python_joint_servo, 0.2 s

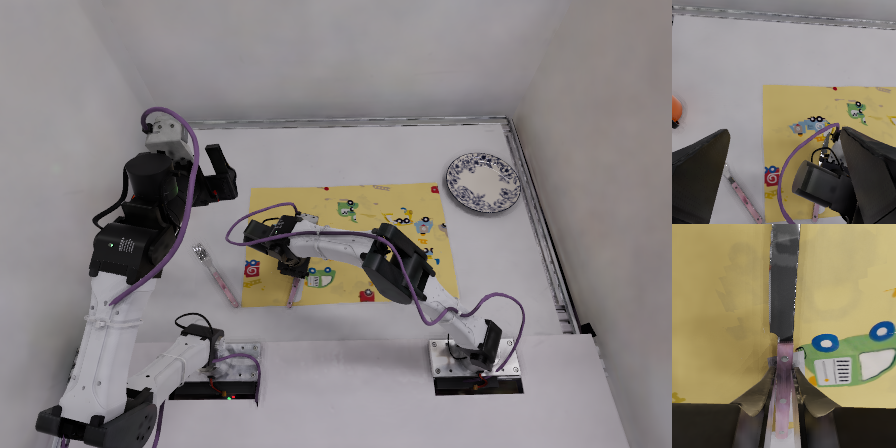R joints 64 140 115 -62 17 78, 221 117 16, 29 -9 -95, -25 -97 1, 12. L joints -12 53 75 -43 -8 -13, 279 257 375, 93 -7 -37, -1 -99 16, 91. Camera -159 16 960, 49 0 -87, -2 -100 -1
right.servo_j([1.125, 2.436, 2.004, -1.085, 0.300, 1.370])
right.gripper.move(0.012)
left.servo_j([-0.217, 0.923, 1.302, -0.749, -0.142, -0.220])
left.gripper.move(0.091)

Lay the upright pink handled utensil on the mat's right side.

right.servo_j([1.125, 2.406, 2.089, -1.200, 0.300, 1.370])
right.gripper.move(0.000)
